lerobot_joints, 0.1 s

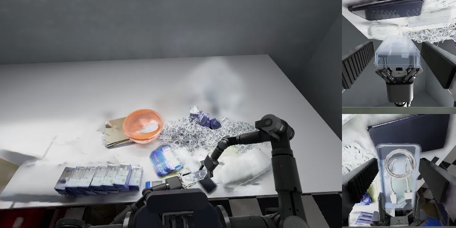R joints 13 78 -55 -84 136 35 111, 409 -225 92, -8 23 -97, -95 -32 0, 62. L joints -84 -93 147 -98 -29 26 -141, 385 -151 92, 32 -92 -24, 95 32 3, 69. Camera -88 20 1280, 67 -3 -74, -6 -100 -1
{"right_j1.pos": 12.5, "right_j2.pos": 78.3, "right_j3.pos": -54.7, "right_j4.pos": -84.5, "right_j5.pos": 135.8, "right_j6.pos": 35.0, "right_j7.pos": 110.5, "right_grip.pos": 83, "left_j1.pos": -84.0, "left_j2.pos": -93.2, "left_j3.pos": 146.5, "left_j4.pos": -97.8, "left_j5.pos": -29.4, "left_j6.pos": 26.1, "left_j7.pos": -140.7, "left_grip.pos": 92}

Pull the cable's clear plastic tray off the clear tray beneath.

{"right_j1.pos": 12.5, "right_j2.pos": 78.3, "right_j3.pos": -54.7, "right_j4.pos": -84.5, "right_j5.pos": 135.8, "right_j6.pos": 35.0, "right_j7.pos": 110.5, "right_grip.pos": 74, "left_j1.pos": -84.1, "left_j2.pos": -92.8, "left_j3.pos": 146.6, "left_j4.pos": -97.5, "left_j5.pos": -29.9, "left_j6.pos": 25.6, "left_j7.pos": -140.4, "left_grip.pos": 100}
